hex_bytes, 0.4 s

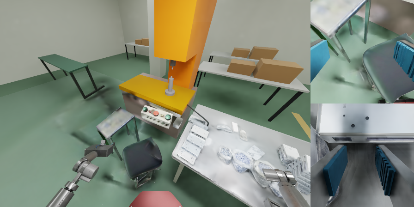R 795 830 68, 48 84 -25, -47 1 -88, 33. L -368 737 398, 1 68 73, 100 1 -2, 74. Base. Head 0 39. Camera 857, 0 63 77, 100 0 0

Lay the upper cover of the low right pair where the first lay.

8167EA8398008008008E0800800800800800800000800800800800800
